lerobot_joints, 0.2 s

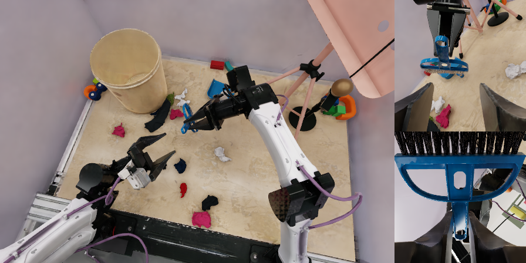R joints 28 134 129 -65 -56 70, 358 68 206, -22 82 -52, -61 -53 -58, 18. L joints -17 60 11 55 35 28, 276 126 202, 58 -80 11, -66 -55 -51, 56. Camera 150 5 751, 32 7 -94, 19 -98 0
{"right_j1.pos": 28.0, "right_j2.pos": 134.4, "right_j3.pos": 129.4, "right_j4.pos": -65.2, "right_j5.pos": -55.8, "right_j6.pos": 70.0, "right_grip.pos": 20, "left_j1.pos": -17.0, "left_j2.pos": 59.6, "left_j3.pos": 11.0, "left_j4.pos": 55.5, "left_j5.pos": 35.4, "left_j6.pos": 28.2, "left_grip.pos": 62}

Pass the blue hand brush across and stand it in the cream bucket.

{"right_j1.pos": 27.9, "right_j2.pos": 134.2, "right_j3.pos": 129.4, "right_j4.pos": -65.3, "right_j5.pos": -55.6, "right_j6.pos": 69.8, "right_grip.pos": 0, "left_j1.pos": -11.6, "left_j2.pos": 62.2, "left_j3.pos": 13.8, "left_j4.pos": 60.1, "left_j5.pos": 44.1, "left_j6.pos": 29.7, "left_grip.pos": 62}
